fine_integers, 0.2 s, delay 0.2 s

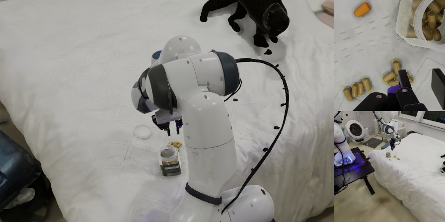R 575 -148 152, -3 -10 -99, 22 97 -10, 27. Camera -607 420 1454, 67 -31 -68, -42 -91 0
57482,-14813,15175,-3424,-30995,1614,2696

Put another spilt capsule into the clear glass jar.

61461,-17579,10506,-4232,-29976,-438,2670
